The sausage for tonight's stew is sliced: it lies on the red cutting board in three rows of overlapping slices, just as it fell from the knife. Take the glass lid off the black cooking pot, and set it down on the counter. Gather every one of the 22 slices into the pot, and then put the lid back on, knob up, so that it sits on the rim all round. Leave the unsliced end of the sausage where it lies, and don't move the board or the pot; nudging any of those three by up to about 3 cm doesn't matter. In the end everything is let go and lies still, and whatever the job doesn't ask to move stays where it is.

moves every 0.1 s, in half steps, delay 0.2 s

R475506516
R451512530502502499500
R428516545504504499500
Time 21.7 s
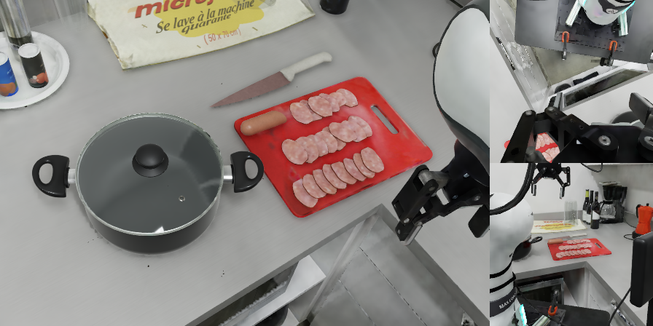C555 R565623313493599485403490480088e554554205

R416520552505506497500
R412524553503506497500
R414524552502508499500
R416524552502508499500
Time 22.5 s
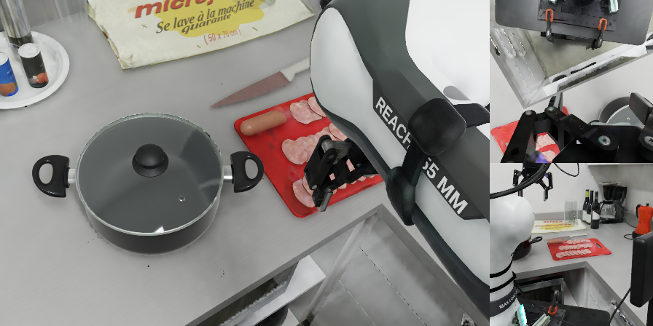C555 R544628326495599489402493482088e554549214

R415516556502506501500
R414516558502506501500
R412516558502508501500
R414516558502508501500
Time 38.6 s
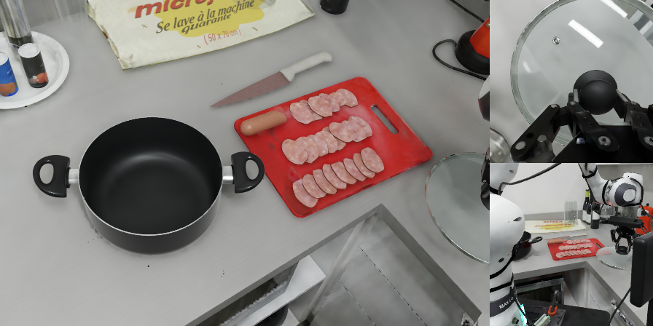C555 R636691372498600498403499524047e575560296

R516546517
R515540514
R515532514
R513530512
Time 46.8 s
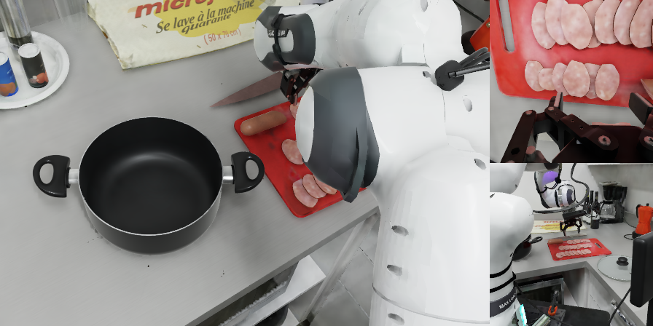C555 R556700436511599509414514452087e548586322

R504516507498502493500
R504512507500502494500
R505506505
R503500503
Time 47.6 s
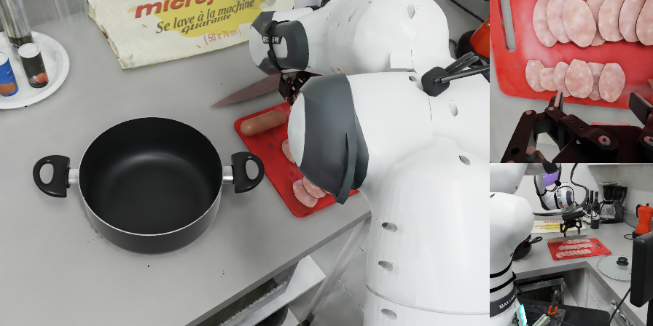C555 R557703438515598508414517452087e547589324

R499498496
R499498496
R499498496
R499498496
R499498496
R500514492
R501528488
R501530488
R502534492502502501500
R502534499
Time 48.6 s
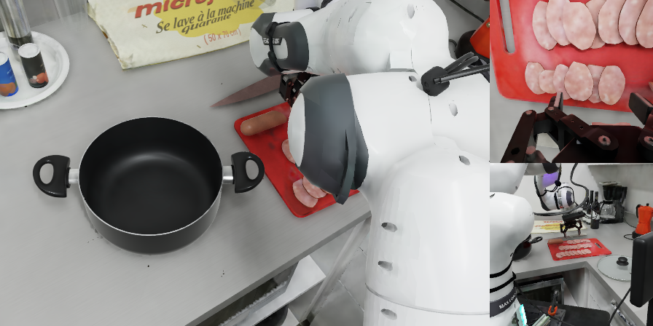C555 R557703437515599508414517452087e547589324

R502534501
R503532505
R502530507
R502528509
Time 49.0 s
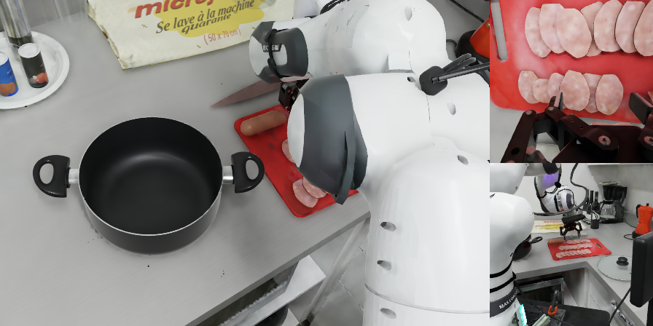C555 R557707434515599506413516453087e547590324

R501528511
R501528511
R501524513
R501518513
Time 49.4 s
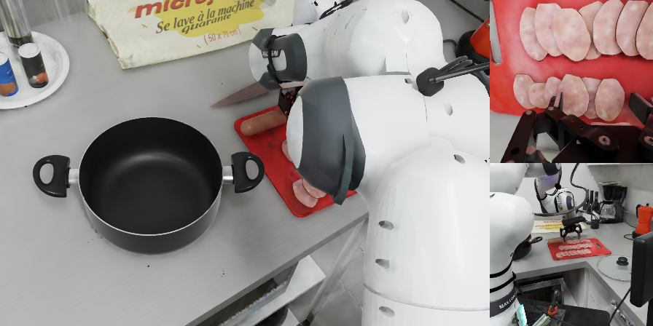C555 R558710434515599506413516453087e547591324

R501514513
R501514513
R501514513
R501514513
R499514510
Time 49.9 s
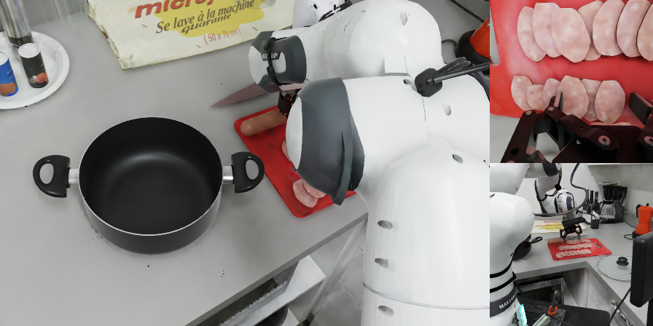C555 R558711434515599506413516453087e547591325

R500514508
R500514506
R501514504
R501514502
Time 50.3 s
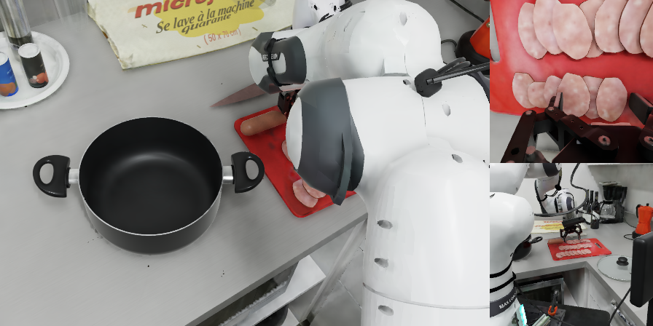C555 R557711434515599507413517453087e547591325

R501514502
R500514500
R500514500
R500514500
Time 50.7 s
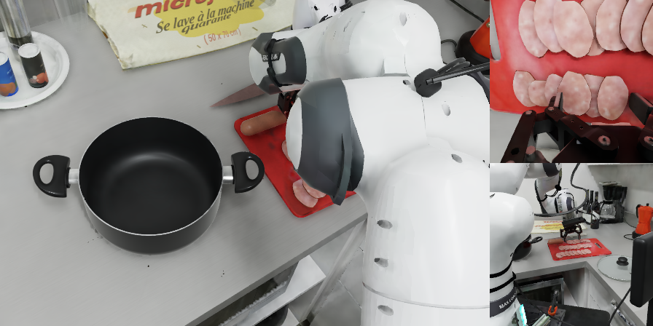C555 R557711435515599508413517453087e547591325

R500514500
R500514500
R500514500
R505502497
R509490496
R518492503
R529492508
R536492512
R541492517
R544492522
R543492526
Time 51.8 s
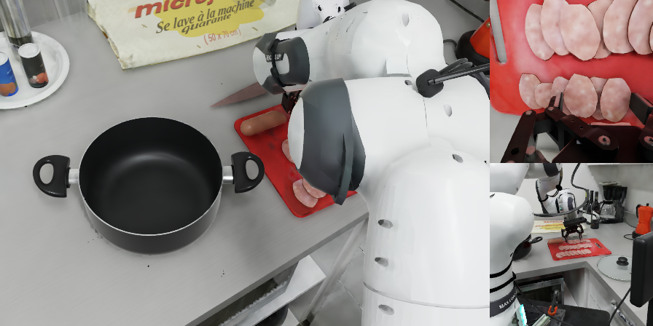C555 R560711435516598509413518454087e548592325

R541492525
R539492523495496503500
R538494522493496502500
R538494522493496502500
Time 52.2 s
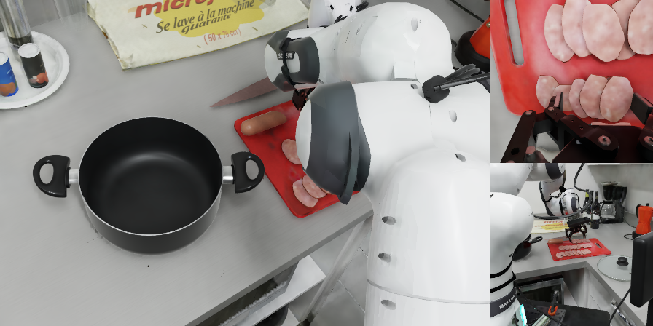C555 R566711439516598510413519455087e551594326

R538494522495496505500
R536494522495496505500
R536494520495496505500
R532494519495496505500
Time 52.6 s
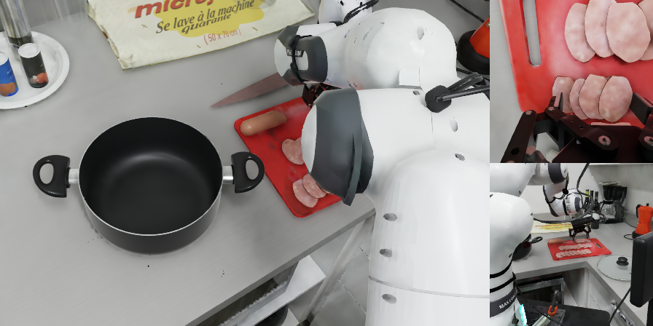C555 R571711441517598510413520455087e553598327

R523494514494496507500
R517494513494496507500
R513494512494496507500
R511494511494496507500
